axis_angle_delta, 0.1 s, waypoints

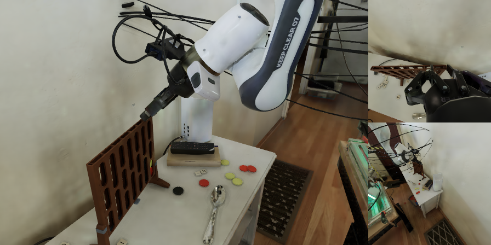R 623 43 260, 71 3 -70, 4 -100 0, 49. Camera 327 560 507, 32 -85 -42, -93 -36 0

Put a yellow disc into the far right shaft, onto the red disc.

position: -0.8 -0.1 0.5; rotation: -0.44 0.18 -0.88 0.7; gripper: 8.8
